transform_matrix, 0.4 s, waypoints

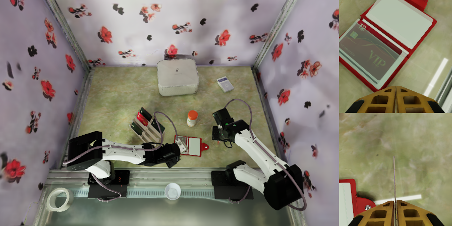R 195 -250 99, 32 -4 -95, -12 -99 1, 0. L 109 -33 57, 34 -52 -79, -84 -54 -1, 0. Camera -182 1 977, 50 1 -87, 1 -100 0
right matrix: 0.939 -0.115 0.323 0.195 -0.106 -0.993 -0.044 -0.250 0.326 0.007 -0.945 0.099; gripper: 0.000
left matrix: 0.414 -0.844 0.341 0.109 -0.667 -0.536 -0.517 -0.033 0.619 -0.013 -0.785 0.057; gripper: 0.000

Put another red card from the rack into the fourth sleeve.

right matrix: 0.914 -0.081 0.397 0.203 -0.108 -0.993 0.046 -0.248 0.390 -0.085 -0.917 0.069
left matrix: 0.418 -0.841 0.343 0.110 -0.664 -0.541 -0.516 -0.034 0.619 -0.012 -0.785 0.058
